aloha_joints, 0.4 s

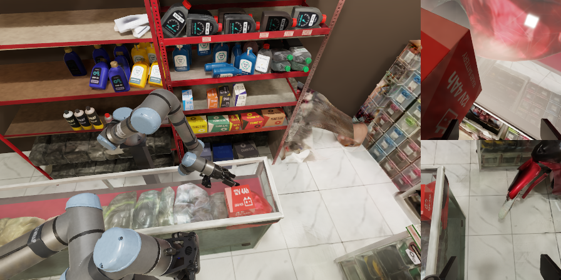R joints -72 -53 -112 -79 81 16, 367 -459 412, 46 -2 -89, -2 -100 1, 88. L joints -117 -138 -112 40 99 139, 606 -24 39, 83 -25 -49, -4 86 -51, 88. Camera 395 -570 1141, 7 61 -79, 99 -12 0
[-2.047, -2.404, -1.958, 0.698, 1.727, 2.429, 1.00, -1.261, -0.925, -1.962, -1.370, 1.407, 0.287, 1.00]

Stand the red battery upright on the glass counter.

[-2.026, -2.397, -1.957, 0.734, 1.631, 2.379, 1.00, -1.261, -0.925, -1.962, -1.370, 1.407, 0.287, 1.00]
